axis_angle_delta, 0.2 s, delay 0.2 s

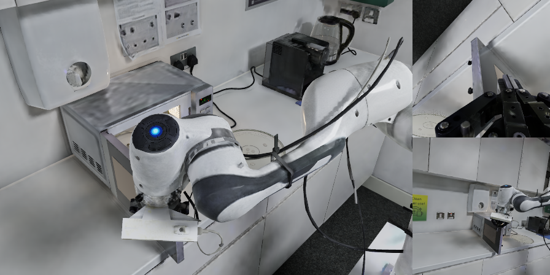R 457 457 242, 29 -19 -94, 71 70 8, 0. Camera -11 796 879, 56 -58 -58, -72 -69 0

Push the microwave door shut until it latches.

position: 5.5 -4.2 -0.7; rotation: -0.70 0.40 -0.60 3.3; gripper: 0.1
